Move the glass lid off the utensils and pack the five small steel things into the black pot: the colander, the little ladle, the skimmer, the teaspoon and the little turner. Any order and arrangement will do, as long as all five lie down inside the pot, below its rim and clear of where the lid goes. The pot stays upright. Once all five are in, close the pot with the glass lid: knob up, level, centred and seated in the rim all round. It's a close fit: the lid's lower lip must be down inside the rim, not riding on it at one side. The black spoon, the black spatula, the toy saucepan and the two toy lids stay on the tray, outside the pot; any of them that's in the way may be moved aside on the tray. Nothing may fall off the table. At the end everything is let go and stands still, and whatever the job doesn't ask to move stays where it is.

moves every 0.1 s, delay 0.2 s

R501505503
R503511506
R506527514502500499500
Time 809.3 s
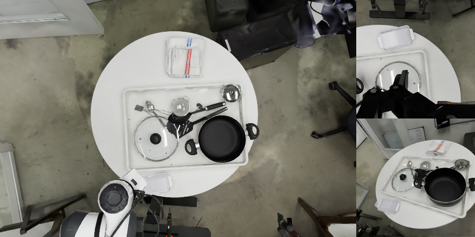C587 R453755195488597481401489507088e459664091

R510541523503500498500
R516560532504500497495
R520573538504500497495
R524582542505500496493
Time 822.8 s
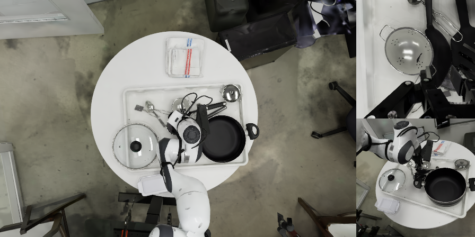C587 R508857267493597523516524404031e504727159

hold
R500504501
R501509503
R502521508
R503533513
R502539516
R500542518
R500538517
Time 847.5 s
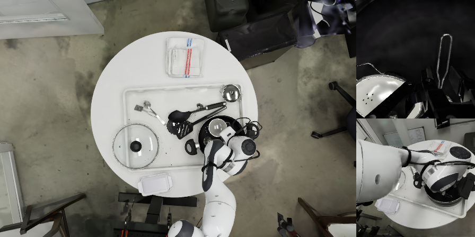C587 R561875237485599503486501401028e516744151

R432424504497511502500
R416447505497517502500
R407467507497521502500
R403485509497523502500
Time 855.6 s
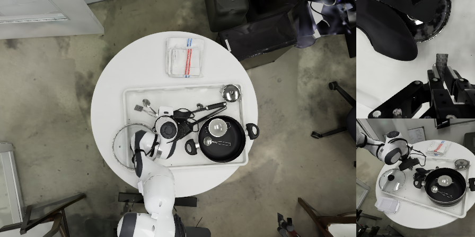C587 R481869266487598516424501435013e481729170

R498504500
R498504502
R498502505
R499502505
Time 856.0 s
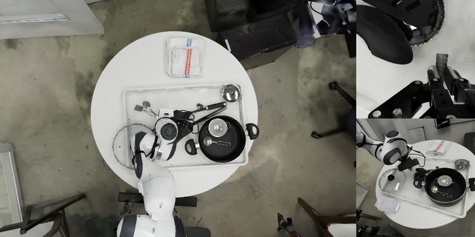C587 R481868263487598515424500435013e481727169

R499502505
R500502505
R501502505
R501502505
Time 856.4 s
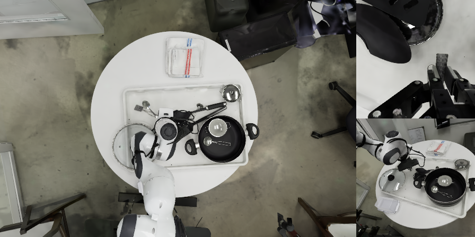C587 R480868263486598515424499435013e481727169

R501503504
R501503503
R500503502
R500502502
hold
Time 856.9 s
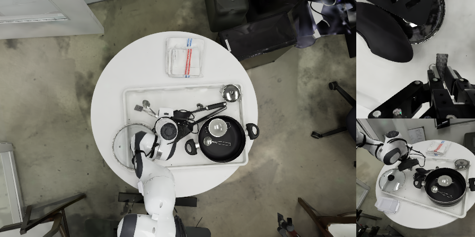C587 R480869264486598516424500435013e481728169

hold
hold
hold
hold
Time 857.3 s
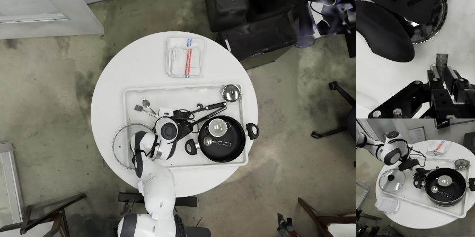C587 R480869265486598516424500435013e482729169

hold
R506496497499498500490
R511492495499496499490
R528482490499492498490
R542472485498488498490
R560458478497483497490
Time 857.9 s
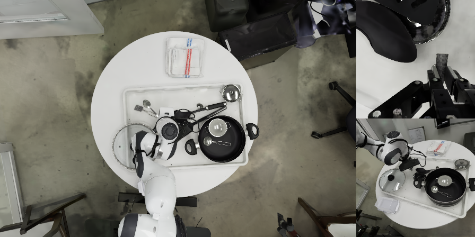C587 R482869265486598516426501433013e483728169

R572448471495479496490
R579443466495476495490
R580443462494475495490
R580450460494474495490
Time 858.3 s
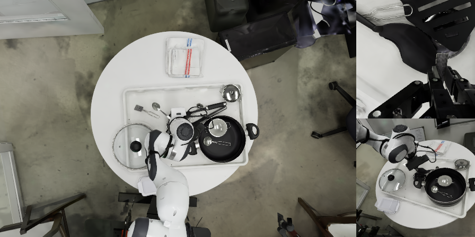C587 R500860263487598515437503422013e491723165

R579458459494474495490
R582471460495474495490
R585480463495474495490
R587491466495474495490
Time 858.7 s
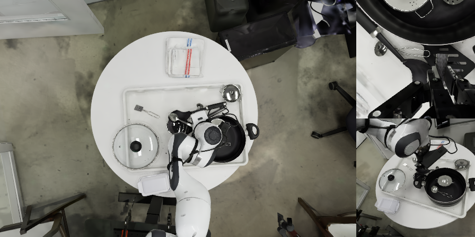C587 R527846254489599509458504409013e501716156

R588498469495474495490
R580516475495475495490
R573533479496477496490
R553554487496484497490
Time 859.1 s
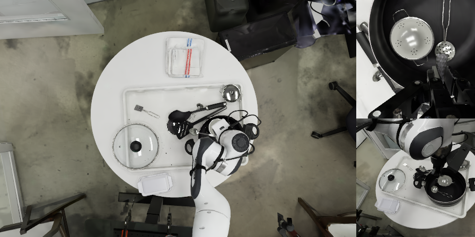C587 R553842243492600504483503401013e510718150

R537569492497491498490
R521572498497496498490
R511568501497498498490
R508552504497498497490
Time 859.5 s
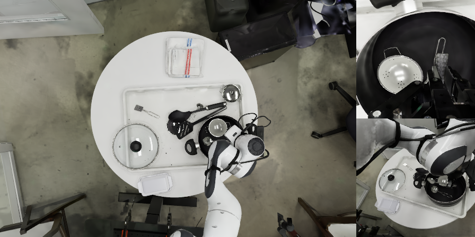C587 R569855238492600502498502400013e516731150

R508538506498499496490
R508523506498499496490
R508514505498499496490
R507507503497499496490
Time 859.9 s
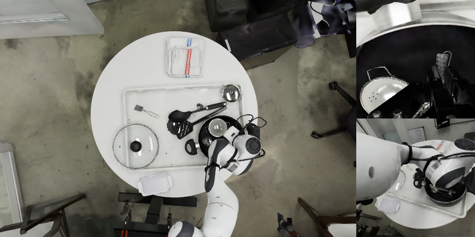C587 R569872237491600502499502400013e517746151

R506503501497499496490
R504501500496498497514
R503500498496498497514
R503500497496498497514
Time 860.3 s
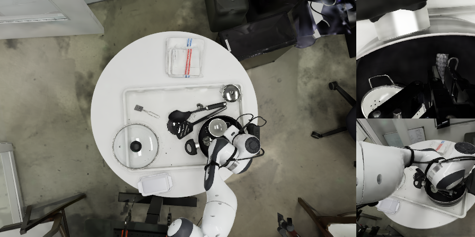C587 R570874239492600503499503400013e516751152

R502500497496499497506
R502500497497499497500
R501500498497500498500
hold
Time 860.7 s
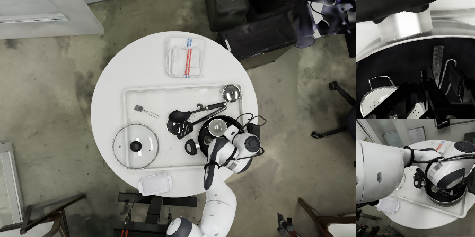C587 R571874239493600502500502400027e515751152

hold
hold
hold
hold
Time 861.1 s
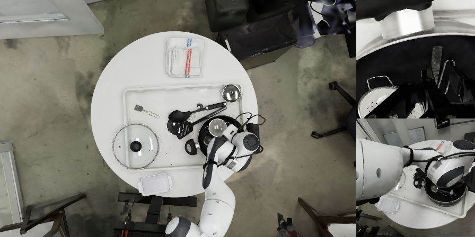C587 R571874238495600499501499400027e514752153

hold
hold
hold
R498493501
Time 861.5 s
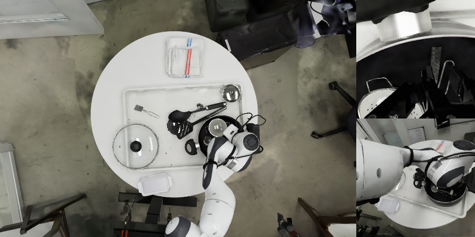C587 R571874238495600499500499400027e514751153

R496487502
R488467504
R479448506
R457434511500501501500
R437426513500503502500
R416440515500506504500
